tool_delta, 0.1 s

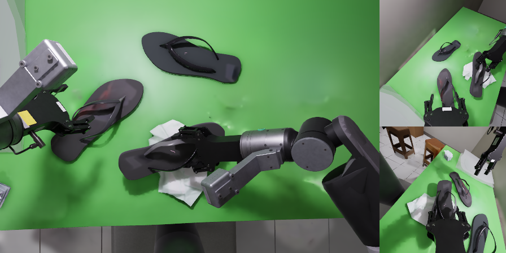R 40 592 -36, -76 65 -7, -33 -29 90, 59. L -167 538 53, 36 89 29, 62 0 -78, 69. Camera 689, 9 100 2, 100 -9 0

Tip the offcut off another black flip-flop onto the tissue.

R511511514499501499460 L500500500500500500501
